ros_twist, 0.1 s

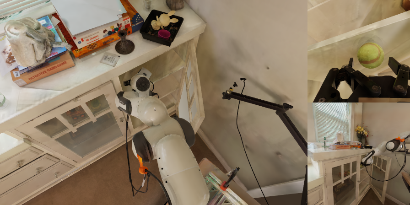R 746 -404 47, 55 -26 -79, 53 84 10, 84. Camera 176 13 1138, 31 -32 -90, -72 -69 0

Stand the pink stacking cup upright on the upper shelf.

twist: {linear: {x: -0.088, y: 0.020, z: 0.069}, angular: {x: 0.01, y: -0.01, z: -0.02}}
gripper: {position: 0.084}
